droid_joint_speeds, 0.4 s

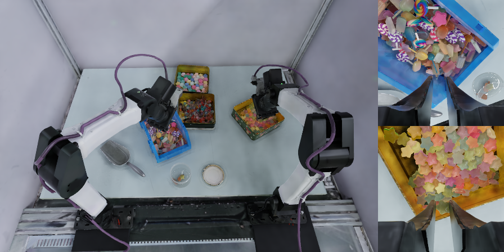R joints 2 99 69 -36 1 -9, 374 -305 92, 42 -1 -91, 16 -98 9, 17. L joints -37 94 77 -47 -6 -8, 297 94 151, 41 -19 -89, -47 -88 -2, 15. Camera -142 16 859, 53 -2 -85, -3 -100 1

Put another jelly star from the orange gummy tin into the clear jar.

[0.19, -0.17, -0.12, -0.09, -0.12, -0.26, 1.00, 0.24, 0.25, 0.14, 0.11, 0.08, 0.13, 0.83]
